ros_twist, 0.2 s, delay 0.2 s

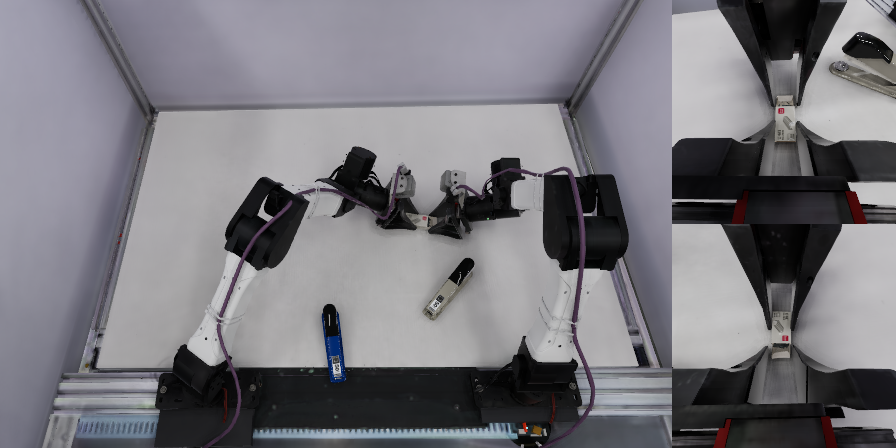R 375 -171 19, 14 90 -42, 99 -16 -1, 41. L 383 -125 18, -17 -94 -30, -98 18 1, 32. Camera -167 28 963, 50 3 -87, 0 -100 -3

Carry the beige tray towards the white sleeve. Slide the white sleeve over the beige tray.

right_twist: {linear: {x: -0.014, y: -0.039, z: -0.002}, angular: {x: 0.00, y: 0.00, z: 0.00}}
right_gripper: {position: 0.042}
left_twist: {linear: {x: -0.002, y: 0.003, z: -0.001}, angular: {x: 0.00, y: 0.00, z: 0.00}}
left_gripper: {position: 0.029}
